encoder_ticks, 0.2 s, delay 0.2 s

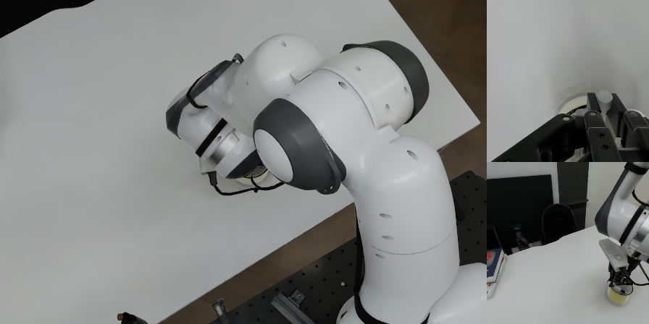R joints -8 40 17 -133 76 178 42, 452 51 112, 11 23 -97, 93 -38 1, 15. Camera 107 215 1453, 23 -13 -96, -51 -86 0
1961,2508,2243,537,2907,4074,2522,15

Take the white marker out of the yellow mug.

2175,2335,2018,453,2598,3951,2867,0
